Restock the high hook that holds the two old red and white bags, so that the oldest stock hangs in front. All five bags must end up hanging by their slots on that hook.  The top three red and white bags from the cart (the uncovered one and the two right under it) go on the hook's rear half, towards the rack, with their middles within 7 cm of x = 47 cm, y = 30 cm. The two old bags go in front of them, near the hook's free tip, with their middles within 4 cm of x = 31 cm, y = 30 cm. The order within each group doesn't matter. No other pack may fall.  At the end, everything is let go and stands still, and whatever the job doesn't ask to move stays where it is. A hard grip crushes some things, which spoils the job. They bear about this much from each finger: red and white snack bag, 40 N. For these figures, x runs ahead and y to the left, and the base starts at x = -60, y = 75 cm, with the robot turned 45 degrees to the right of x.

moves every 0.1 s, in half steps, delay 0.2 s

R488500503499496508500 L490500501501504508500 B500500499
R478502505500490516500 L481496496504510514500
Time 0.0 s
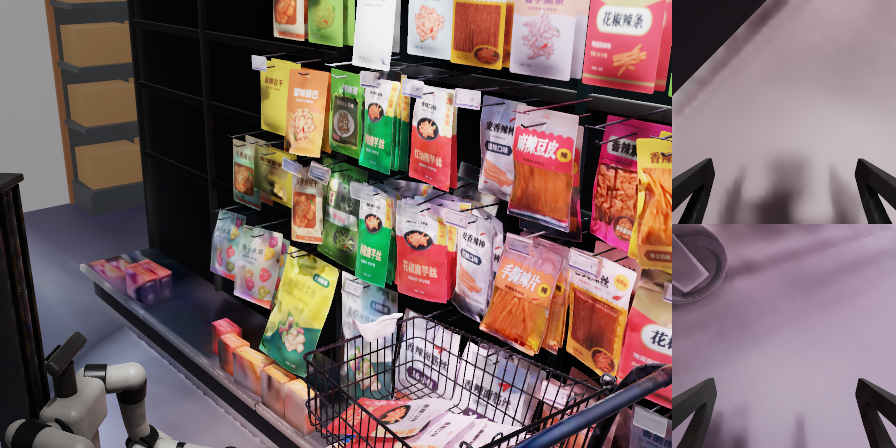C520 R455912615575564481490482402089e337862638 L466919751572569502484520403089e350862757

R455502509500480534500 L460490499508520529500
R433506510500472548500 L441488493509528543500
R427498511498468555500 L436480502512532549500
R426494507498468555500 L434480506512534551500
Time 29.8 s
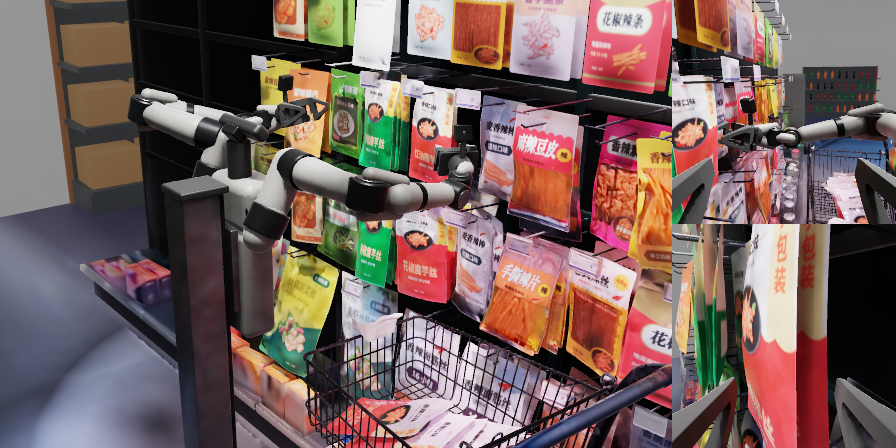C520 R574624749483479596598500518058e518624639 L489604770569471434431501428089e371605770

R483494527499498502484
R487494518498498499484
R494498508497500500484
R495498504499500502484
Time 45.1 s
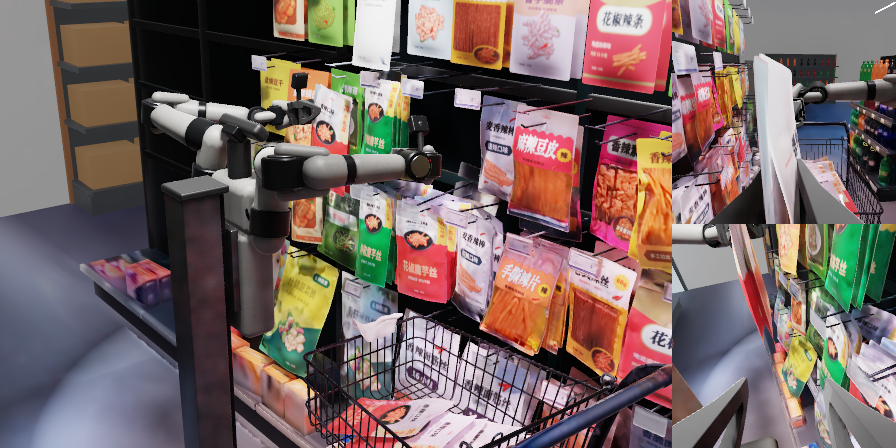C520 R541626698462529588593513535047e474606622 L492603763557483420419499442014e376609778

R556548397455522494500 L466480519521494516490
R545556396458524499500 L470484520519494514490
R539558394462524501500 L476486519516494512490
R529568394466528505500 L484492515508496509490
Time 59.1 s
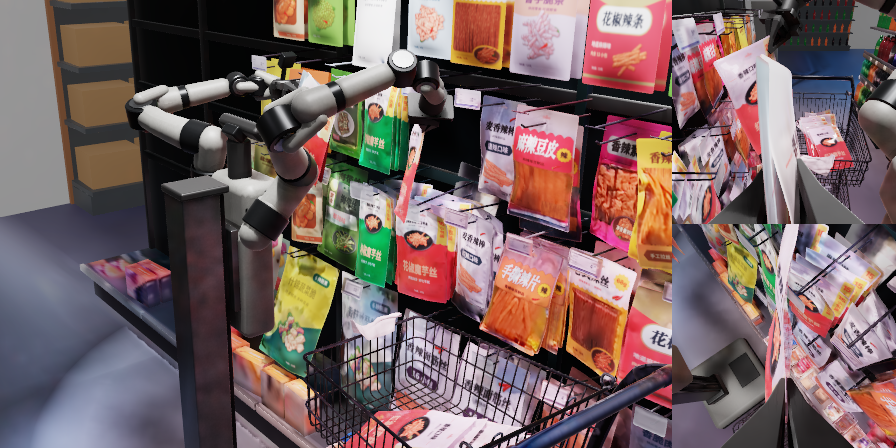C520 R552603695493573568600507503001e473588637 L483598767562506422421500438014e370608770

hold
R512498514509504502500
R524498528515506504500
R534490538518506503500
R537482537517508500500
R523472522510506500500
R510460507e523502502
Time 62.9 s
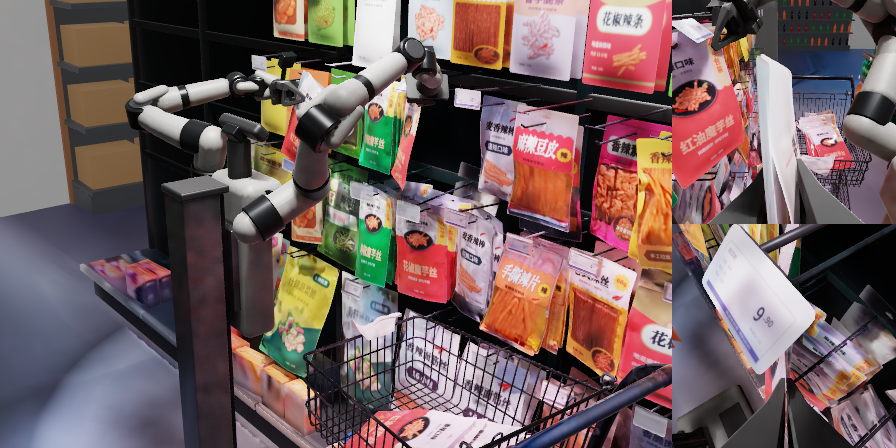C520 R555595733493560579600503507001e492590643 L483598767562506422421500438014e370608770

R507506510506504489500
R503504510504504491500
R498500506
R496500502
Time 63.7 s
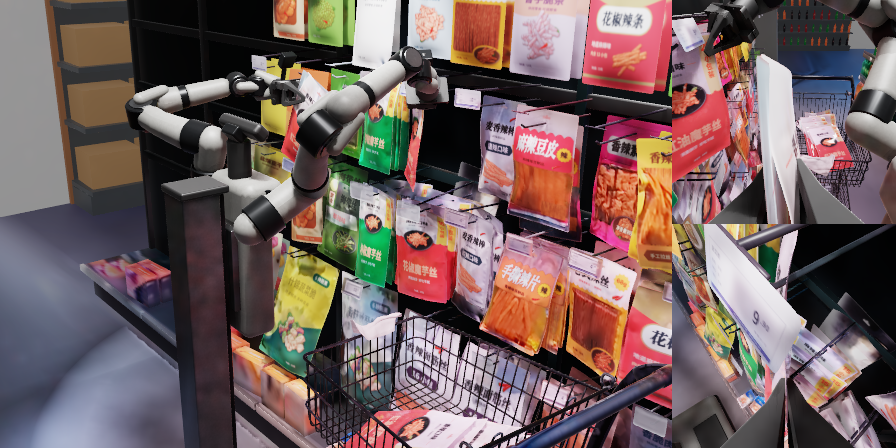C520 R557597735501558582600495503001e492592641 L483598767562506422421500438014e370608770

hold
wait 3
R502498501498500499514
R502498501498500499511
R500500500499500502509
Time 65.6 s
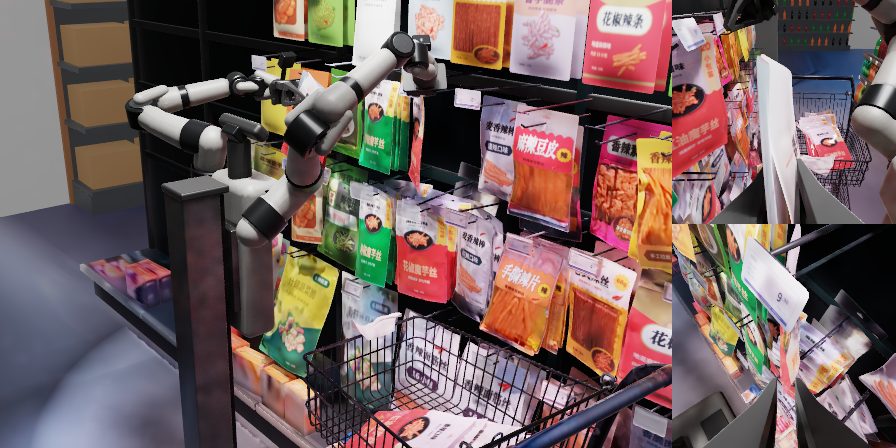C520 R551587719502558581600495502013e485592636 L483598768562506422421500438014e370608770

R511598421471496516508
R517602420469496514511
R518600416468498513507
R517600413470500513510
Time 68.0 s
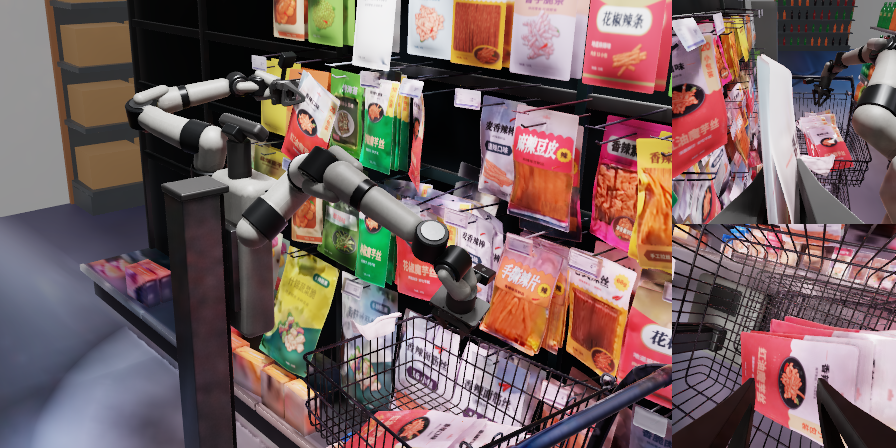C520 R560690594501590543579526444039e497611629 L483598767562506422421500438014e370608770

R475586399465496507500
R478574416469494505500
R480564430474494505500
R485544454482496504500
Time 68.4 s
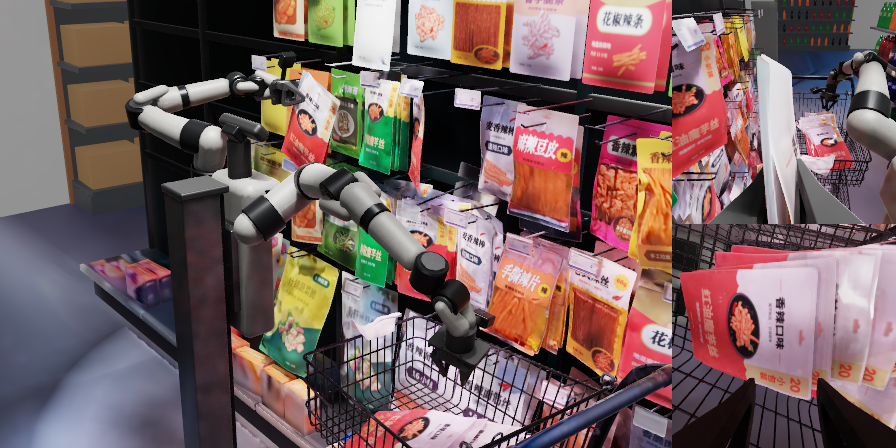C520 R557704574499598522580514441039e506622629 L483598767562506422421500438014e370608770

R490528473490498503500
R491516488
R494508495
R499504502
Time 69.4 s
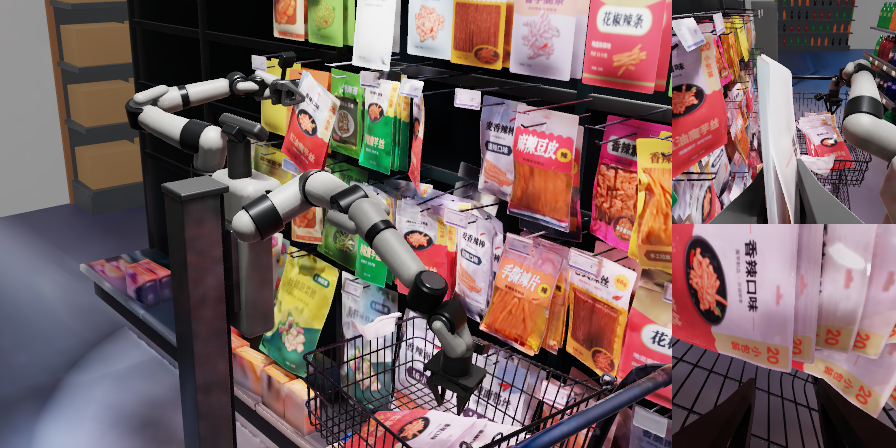C520 R555710567496599513580511442039e509629630 L483598767562506422421500438014e370608770

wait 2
R494498508 L495498506 B501496500
R489498514 L489498514 B501491500
R486496519 L484498521 B501487500
R486488512 L486498522 B500483500
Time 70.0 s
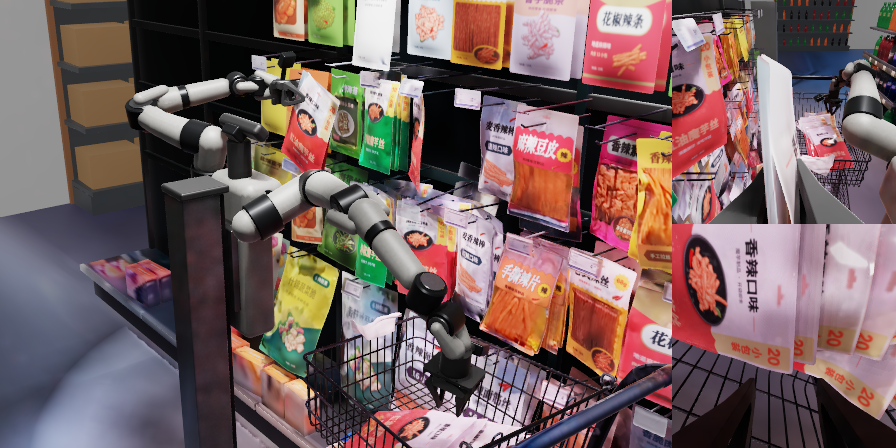C520 R554712569496599514581512442039e509627629 L482597768561506421421500438014e370608769

R489488504 L492500511 B500487500
R496490499 L496500505 B500491500
R498492496
R498494496
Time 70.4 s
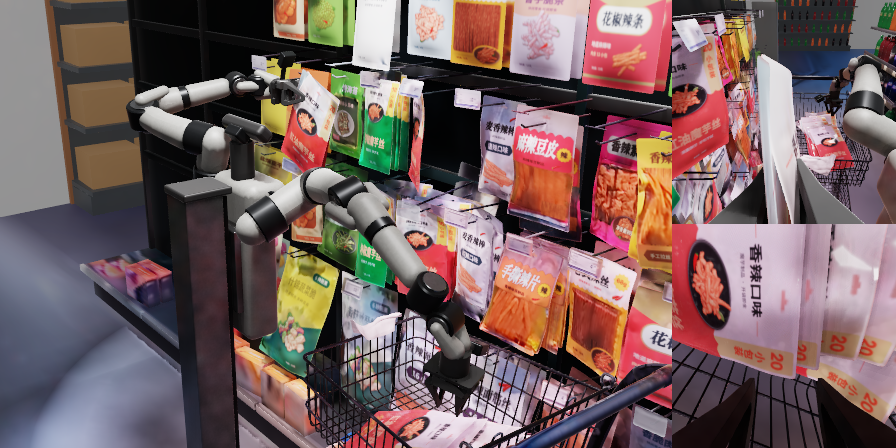C520 R555711568497599514581511442039e508623627 L483597768562506422422500438014e372608767

R497494498
R497494498
R498494499
R500496500
hold
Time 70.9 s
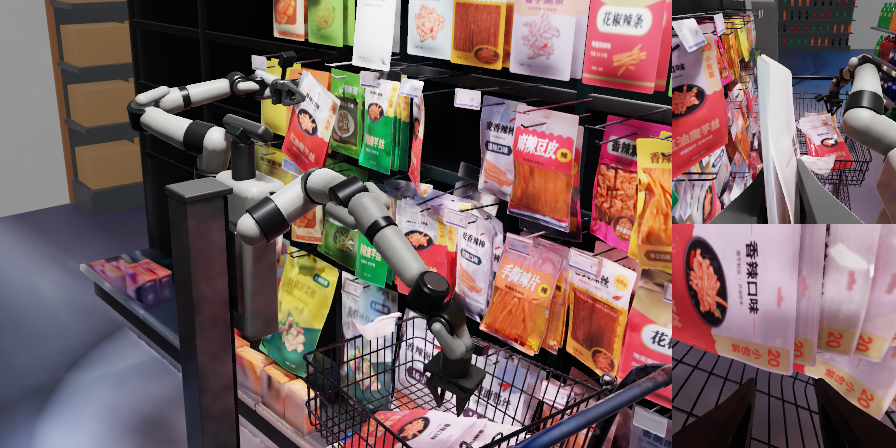C520 R555711567496599513580511442039e509623626 L483597768562506422421500438014e372608766

hold
R498508499498498509500
R498518496497496518500
R498532499496494529500
R491546498496494539500
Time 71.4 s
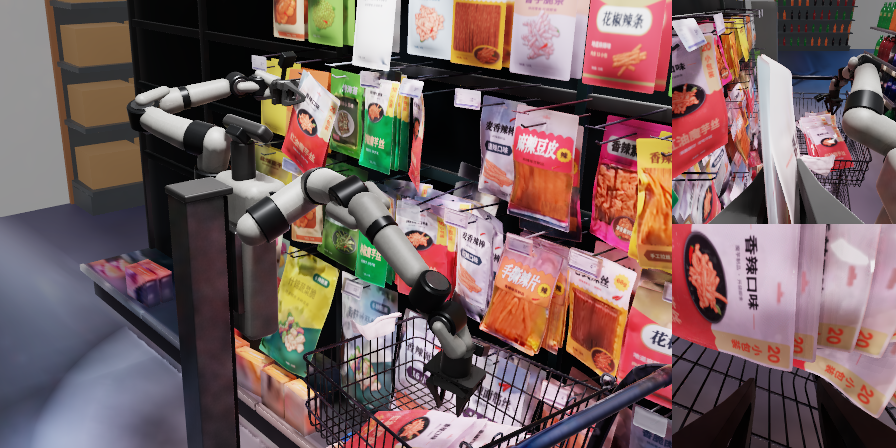C520 R556711566493599512581513442039e511626626 L483597768562506422421500438014e372608766

R493552500496494542500
R488554496495496544500
R484556498495496541500
R478558499496498539500
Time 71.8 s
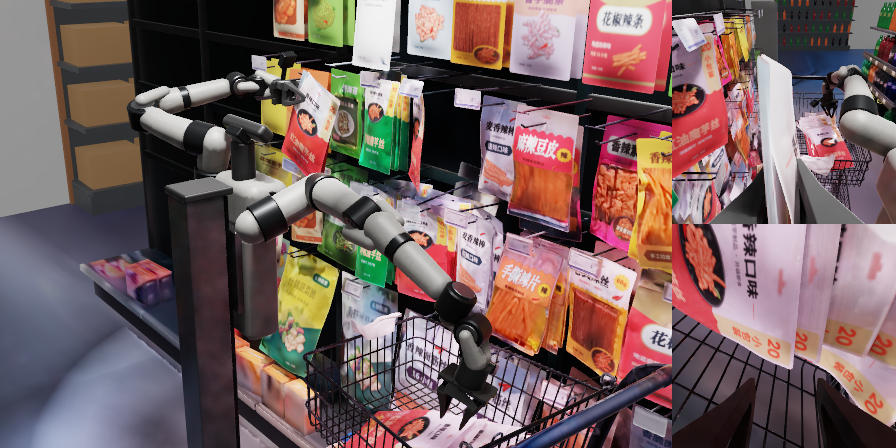C520 R556718565466594505578531445039e518639628 L483598768562506422421500438014e372608766

R467554501499500529500
R456548495497500520500
R463538500500500510500
R478532506
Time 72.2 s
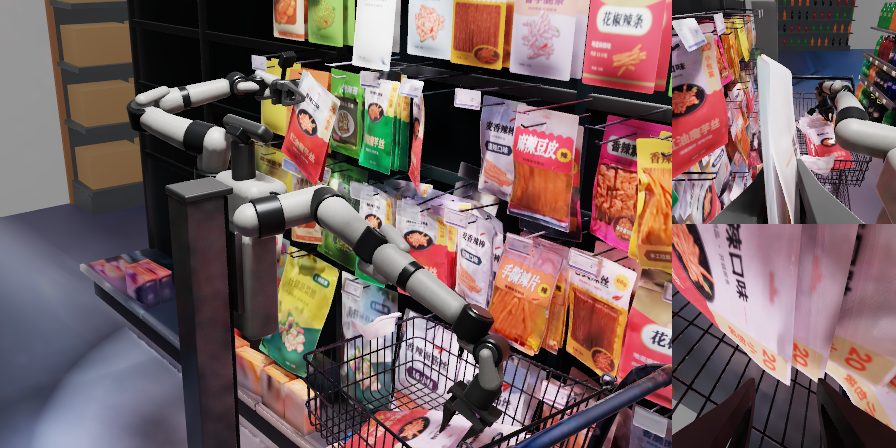C520 R552728564450586502572543445039e522652629 L483598768562506422421500438014e372608766

R494520505
R496510502
R497506500501500498493
R499506502501500498493
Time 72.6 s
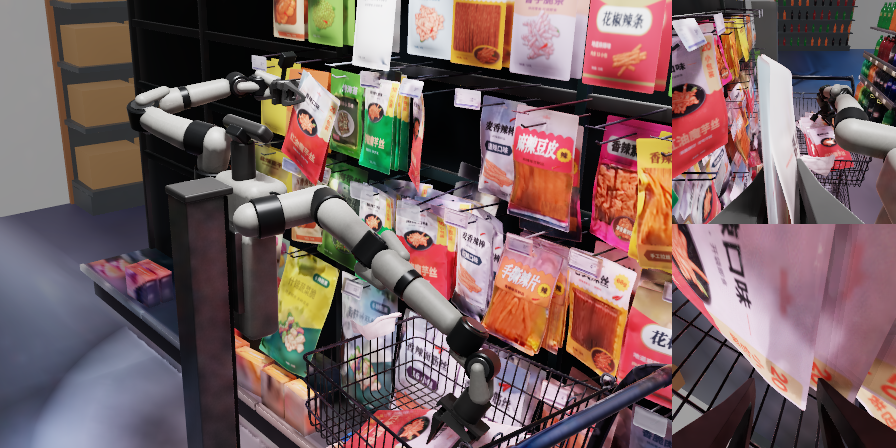C520 R549732565448585502571544445039e522654629 L483598768562506422421500438014e372608766

R499504502501500498486
R499502502501500498486
R499502502500500500486
R502502501500500500488
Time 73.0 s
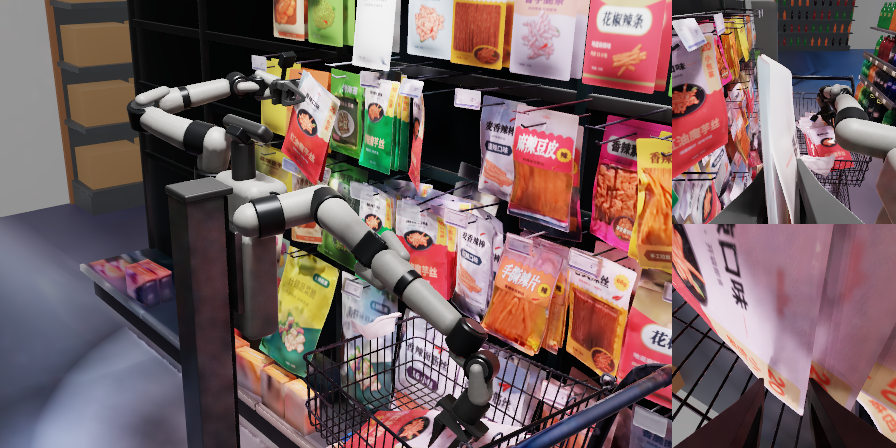C520 R548733565448585502571544445020e522654629 L483598768562506422421500438014e372608766

R500500500500500500490
R499498502501500498491
R497498500500500500492
R501498498500500500493
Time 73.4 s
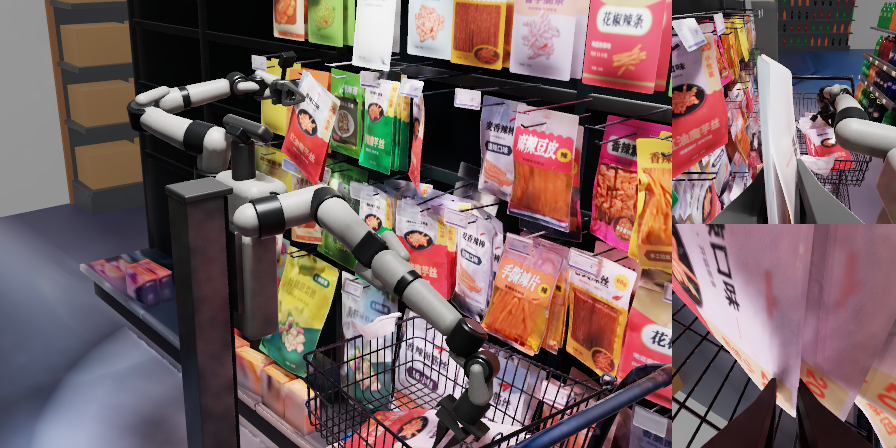C520 R548733565448586503571544445011e522654629 L483598768562506422421500438014e372608766

R503500500500500500493
R499498502500500500495
hold
hold
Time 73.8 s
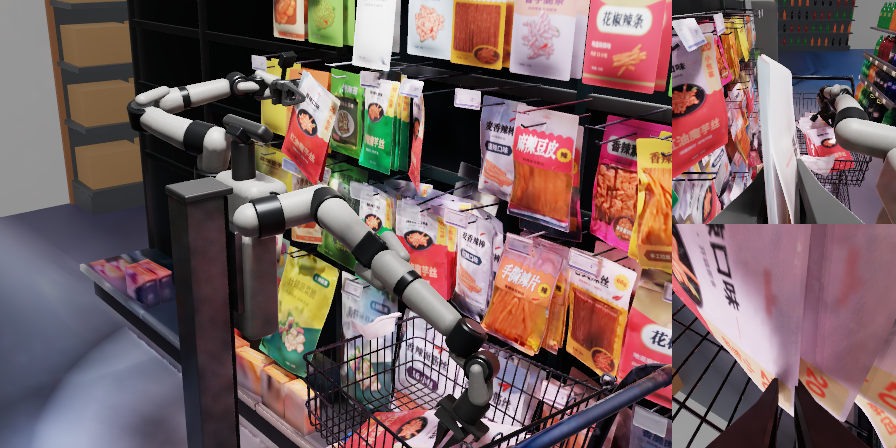C520 R549733565448586503571544445009e522654629 L483598768562506422421500438014e372608766

hold
hold
R503498500
hold
hold
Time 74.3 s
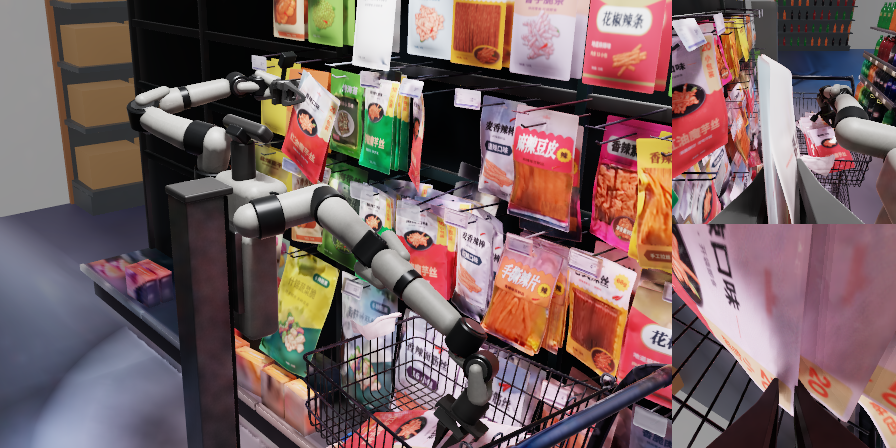C520 R549733565449586502571544445009e522654630 L483598768562506422421500438014e372608766

hold
R499488502
R495480504
R491466506
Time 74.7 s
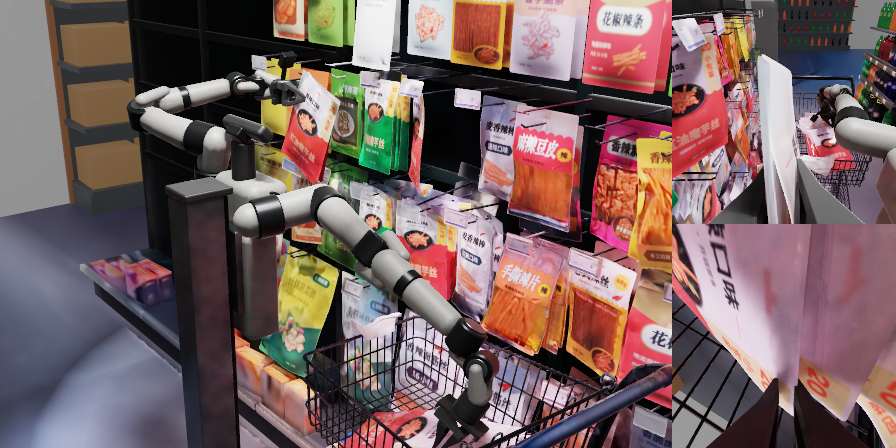C520 R548733565449586502571544445009e521652630 L483598768562506422421500438014e372608766

R494454508
R489442514503500500493
R484436515
R475430516
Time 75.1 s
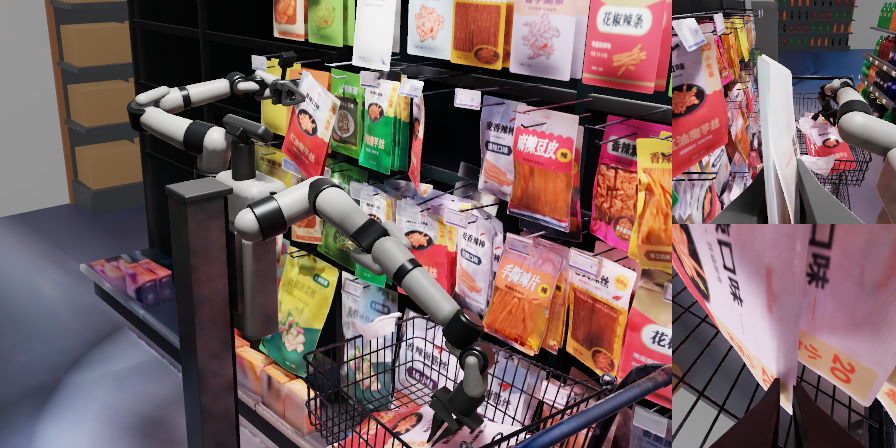C520 R546727567448585503571545446007e519643629 L483598768562506422421500438014e372608766

R474428518
R464426525496502495495
R454428531493502490514
R445428537491502486496
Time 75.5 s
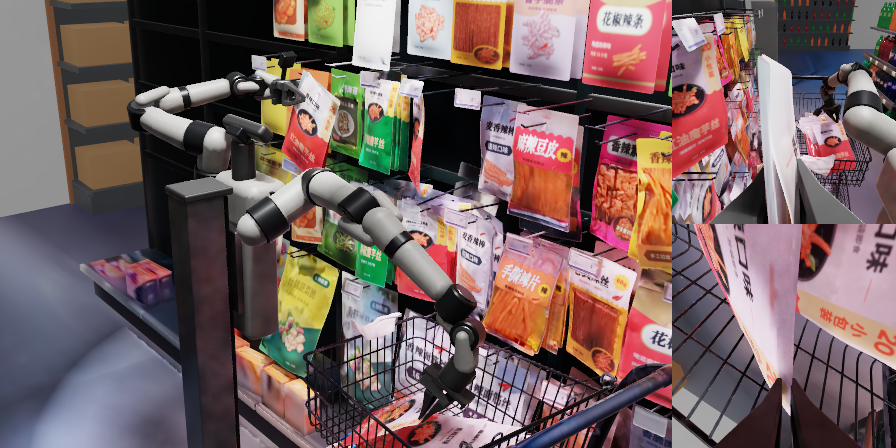C520 R540716572449586503572544446005e509624627 L483598768562506422421500438014e372608766

R441428539491502486495
R432436541486502485495
R427444545484502481500
R429458542488504483505e400434528
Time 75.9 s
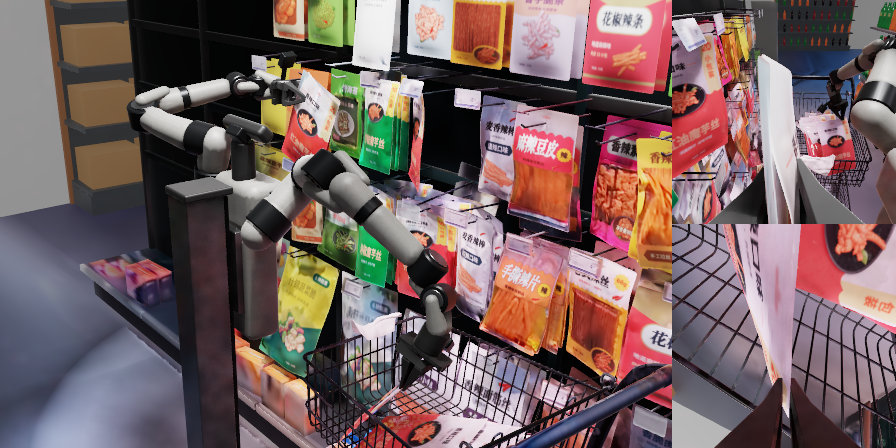C520 R530704581459591496576531443004e491605626 L483598768562506422421500438014e372608766

R433468537492504487506e417450531
R444482528500506487514
R447494528510506487511
R453502523524508478509
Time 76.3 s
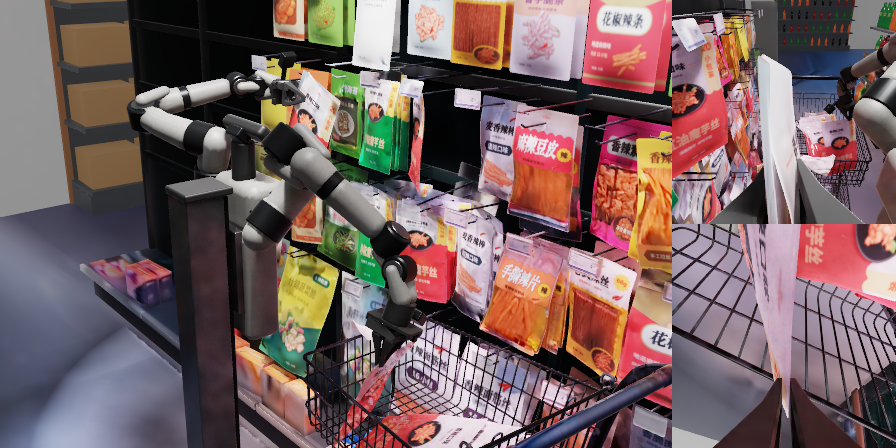C520 R519698589470595490579519441010e472596630 L483598768562506422421500438014e372608766

R455508527535508469500
R457508521539512467500
R464502511541512465500
R477498508542510467500
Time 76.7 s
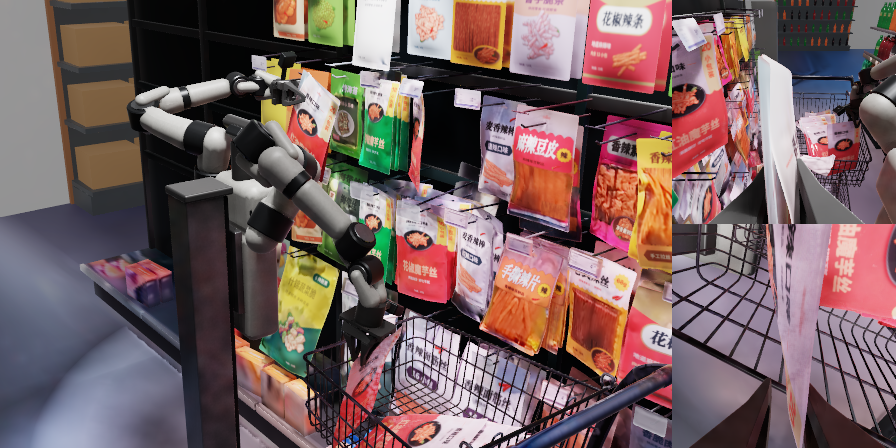C520 R510700594488598512579517441019e458597630 L483598768562506422421500438014e372608766

R478494506543508469500
R485492506542506467500
R482494507544508468500
R482494504543508469496e458556479
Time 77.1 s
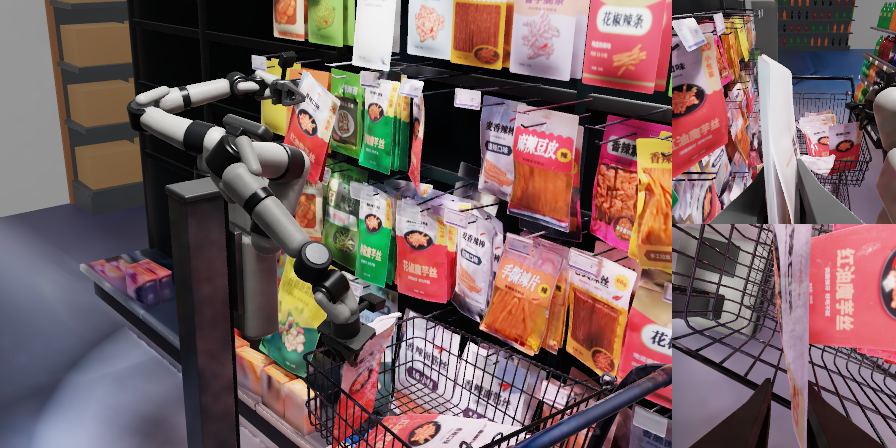C520 R507700595513591540579514440019e445605626 L483598768562506422421500438014e372608766

R486492505540506470500e463558480
R488496506528502479500
R494496508521500486500
R492496507510498493500
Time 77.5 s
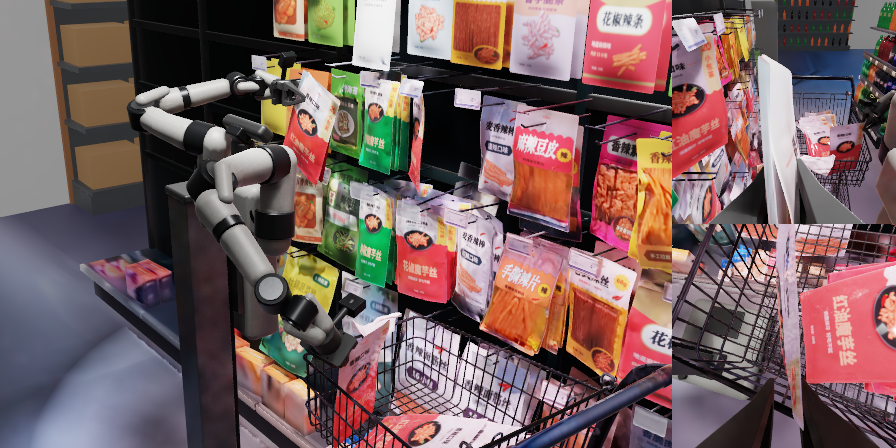C520 R504700595534573559578514439015e437615623 L483598768562506422421500438014e372608766

R490498503
R491498506
R491498506
R492498504
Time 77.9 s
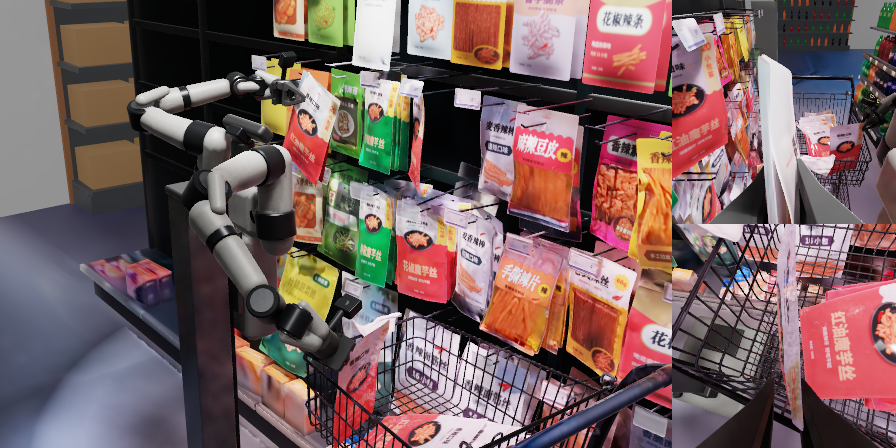C520 R505699596536570562578513439015e435619622 L483598768562506421421500438014e372608766

R492500504
R494500505
R495498504
R496498502
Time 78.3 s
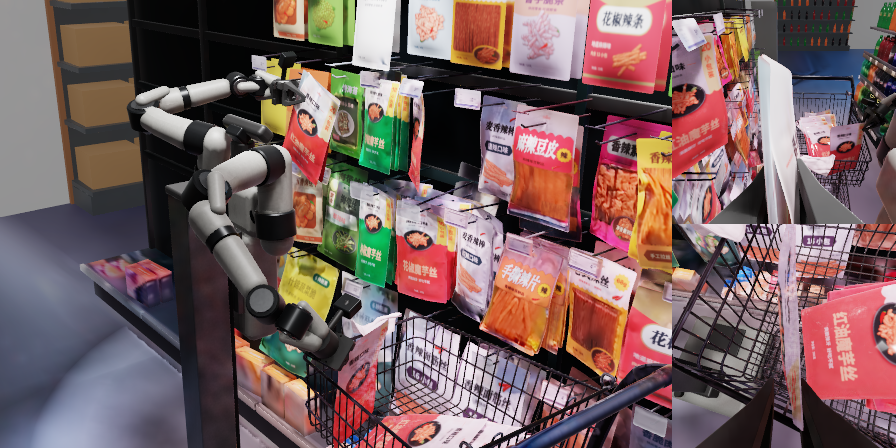C520 R504699596536570562579514440015e435619622 L483598768562506421421500438014e372608766

hold
hold
hold
R500498500502500501493
R500498500502500501493
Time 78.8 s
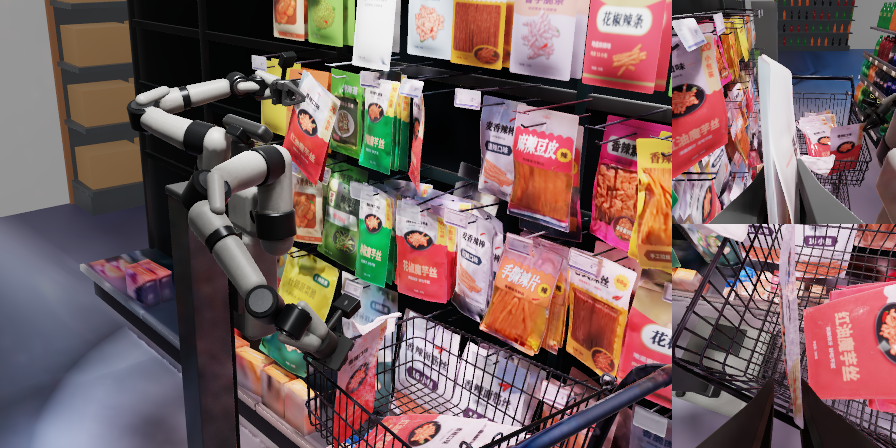C520 R504699596535569563579514440015e435619622 L483598768562506421421500438014e372608766

R500500500500500500491
R501498498500502500494
hold
hold
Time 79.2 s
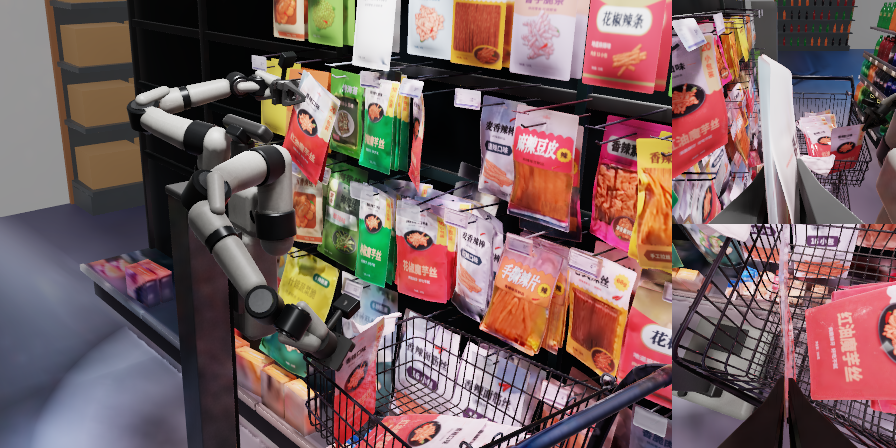C520 R503700597535569563579515441002e435619622 L483598768562506422421500438014e372608766

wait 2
R501486498
R500474500
R505440496497500498500
R510412497498498496500
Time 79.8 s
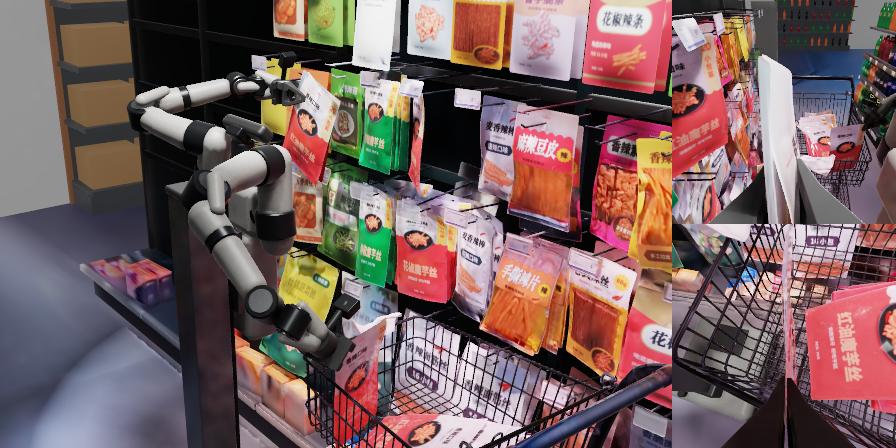C520 R504698596535569563579515440001e435617623 L483598768562506421421500438014e372608766

R524386498494494491500e515436531
R533376502491492486500e518436533
R552378517491484488500
R563390532496480492500
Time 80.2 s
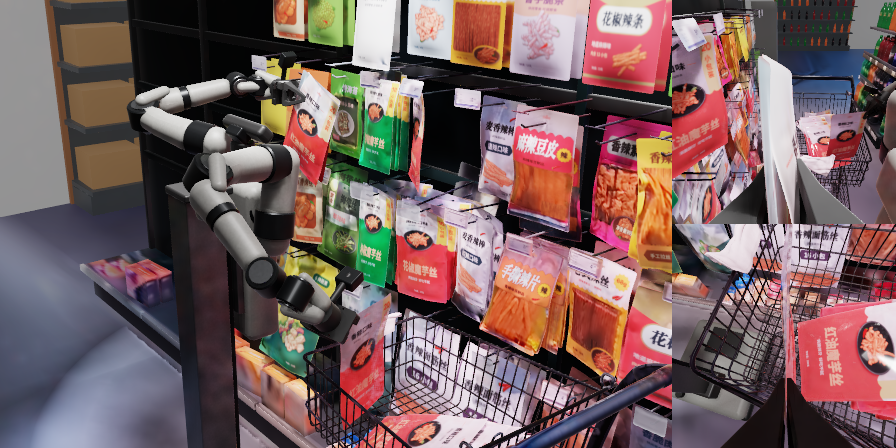C520 R508678595537570561581508441001e437608627 L483598768562506421421500438014e372608766

R574400548500478497500
R581402552500478500500
R583408559500478500500
R581416568500478500500
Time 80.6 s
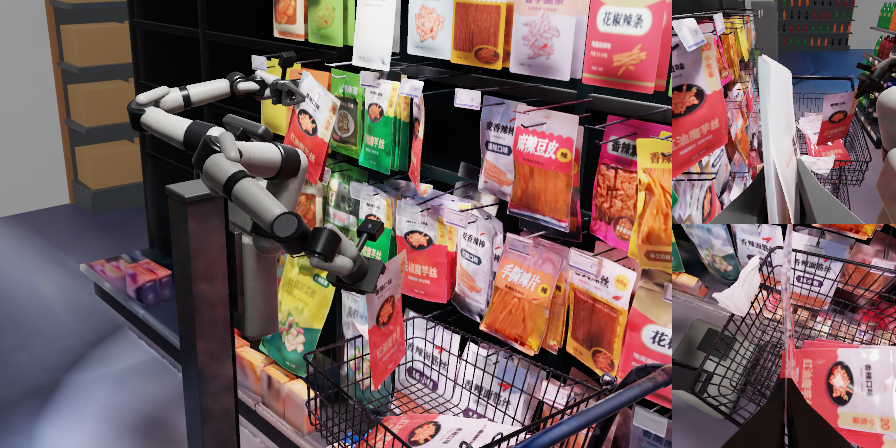C520 R522657602532570564588503452001e442600630 L483598768562506421421500438014e372608766

R576430582502484501500
R576438592502488501500
R574452602502492501500
R575456603e517488500
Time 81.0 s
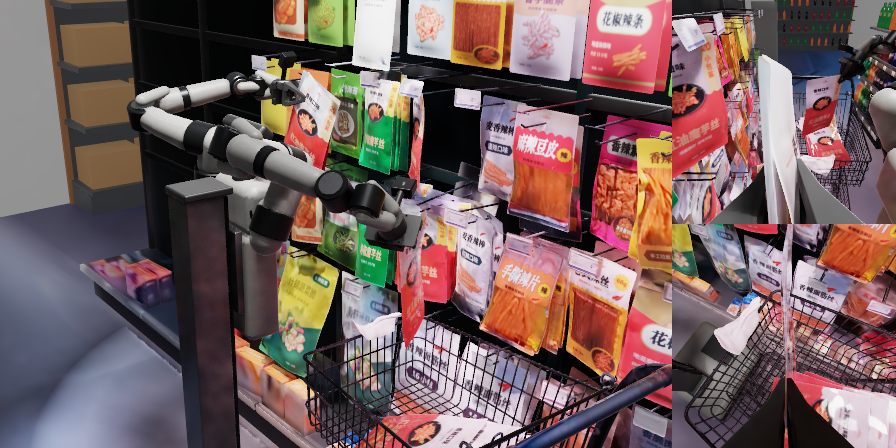C520 R538642617524570567593504463001e449595632 L483598768562506421421500438014e372608766

R569460611502498501500e518494493
R566456612502496501500
R557450615502492501500
R546450612500490500500
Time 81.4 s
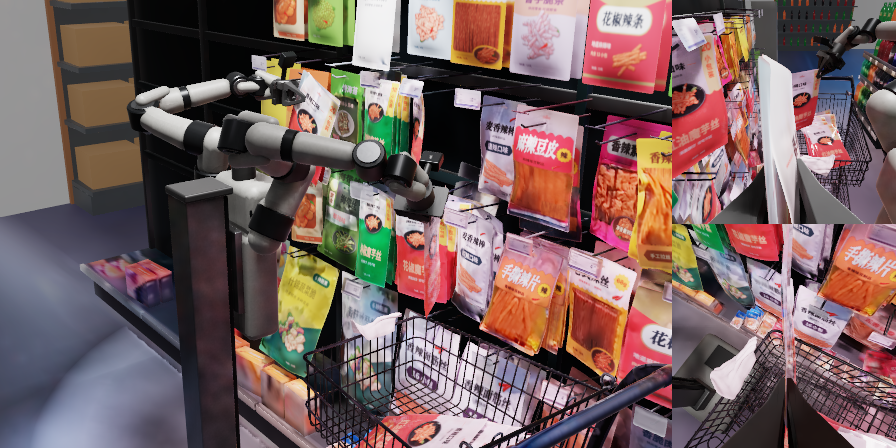C520 R552634638522570568593505465001e454592632 L483598768562506422421500438014e372608766

R529450611499486502500e531496488
R516442612499482502500e532500487
R500432614498476499500
R488428616500474500500
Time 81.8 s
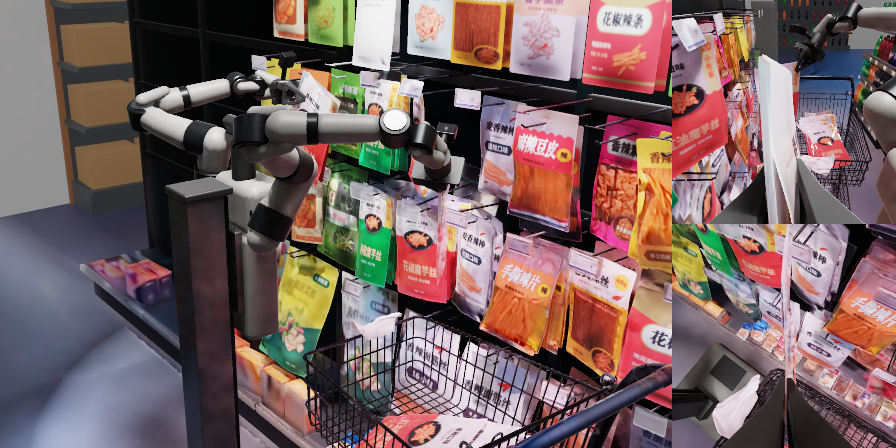C520 R559624660514572568596507473001e461590632 L483598768562506422421500438014e372608766

R475432611498470503500
R469434609498468503500
R472444591499474504500e545498496
R477454575499480504500e545500496
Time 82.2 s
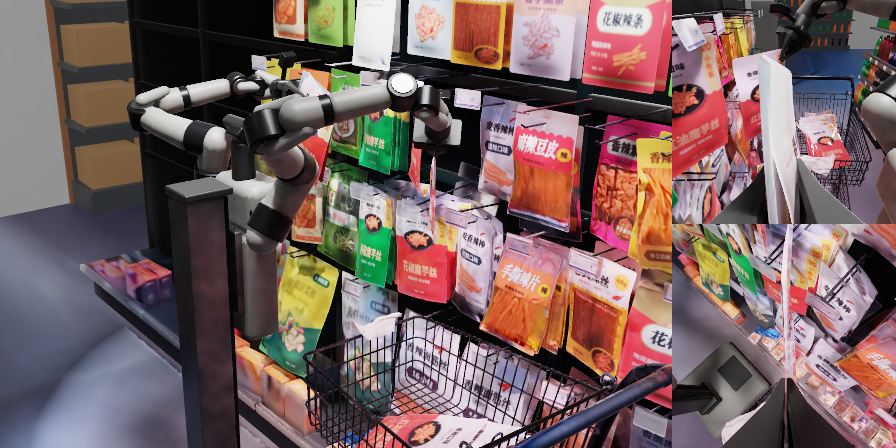C520 R556610683502573568600505492001e468589632 L483598768562506422421500438014e372608766

R488468546500486503500
R493474530500490500500
R496486512
R497490508
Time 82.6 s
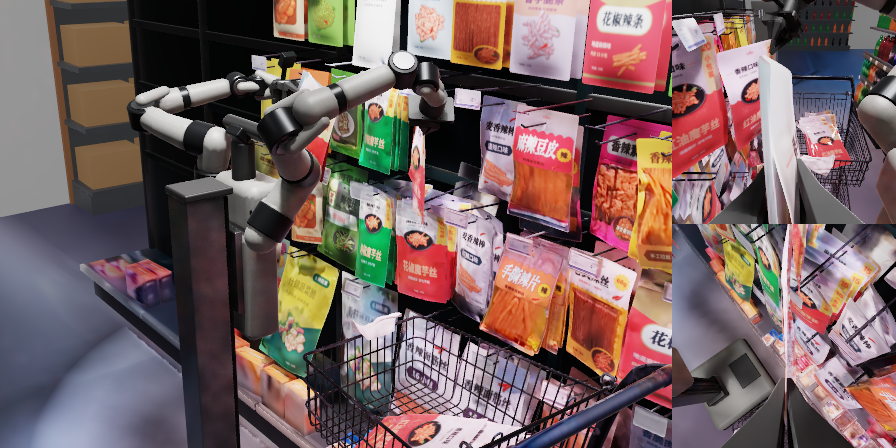C520 R553604694493574567600508502001e474588633 L483598768562506422421500438014e372608766

R496492502
R498492503
R496492502
R496492502
R497492500
R499492502
R499492502
